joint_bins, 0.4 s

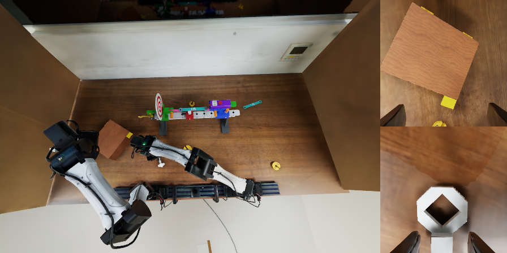R joints 66 147 128 -70 1 48, 203 212 19, 2 2 -100, 35 -94 -1, 34. L joints 40 68 80 -68 0 -46, 219 433 291, 41 35 -84, 91 -13 39, 58. Camera 40 22 909, 35 0 -94, -3 -100 -1

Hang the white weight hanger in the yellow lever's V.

128 128 127 129 128 128 95 128 128 128 128 128 128 159
